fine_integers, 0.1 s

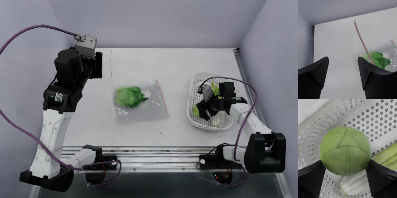R 250 -250 77, 41 41 -82, 71 -71 0, 70. L 296 264 412, 95 -8 -30, -12 -98 -14, 55. Camera -196 51 972, 50 -1 -86, -1 -100 0
25017,-25023,7711,-25779,-10659,-8215,7009,29639,26444,41211,-24877,2809,-18390,5522

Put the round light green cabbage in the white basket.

24547,-24945,5748,-25764,-10589,-8061,3052,29638,26443,41229,-24871,2813,-18394,5595
